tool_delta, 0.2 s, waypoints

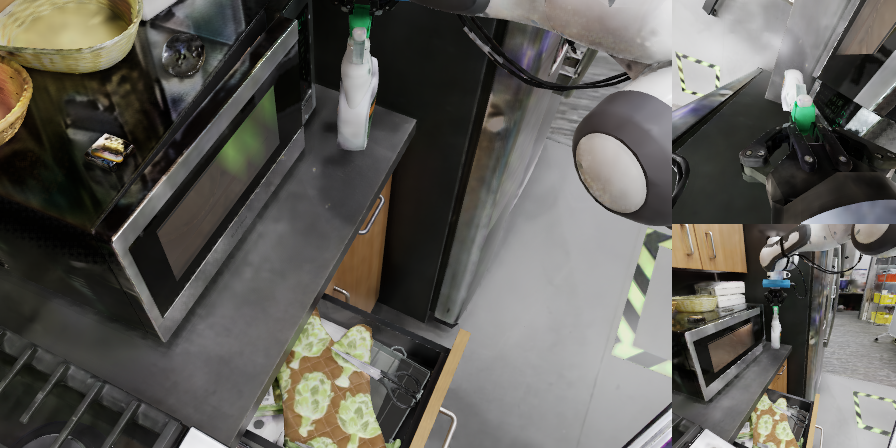R 39 664 819, 0 98 18, -99 -2 12, 26. Camera 964, 0 83 55, 100 0 0

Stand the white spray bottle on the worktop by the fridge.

R485499518504501506474
